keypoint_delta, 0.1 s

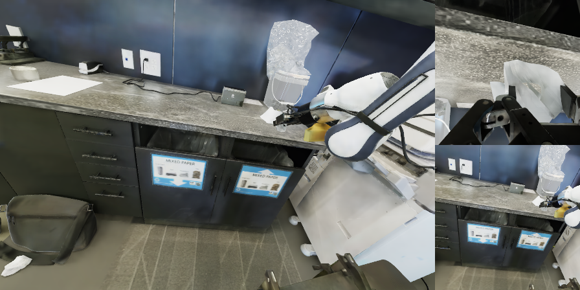R 315 224 606, -24 66 71, -95 0 -32, 52. Camera 304, 10 53 84, 98 -18 0

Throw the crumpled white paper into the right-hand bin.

R502491456469497490543498517
